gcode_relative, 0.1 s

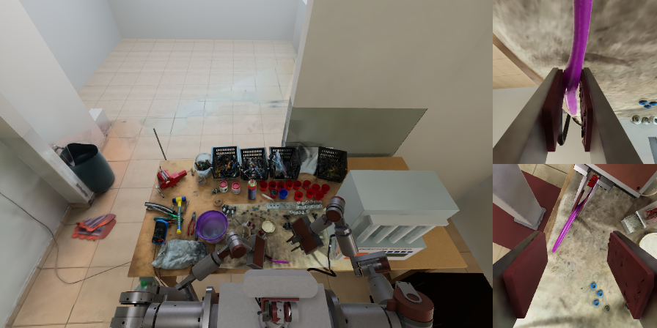R 347 -153 200, -10 45 -89, 92 39 10, 40. L 331 -58 32, -8 -64 -76, 99 -13 1, 11. Camera -76 77 1323, 64 0 -77, 1 -100 1

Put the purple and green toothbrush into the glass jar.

T1 G91 G1 X0.0 Y0.0 Z0.0 A0.0 B0.0 C0.0 S39.0
T2 G91 G1 X5.2 Y7.3 Z20.9 A2.8 B-3.8 C-3.4 S0.0
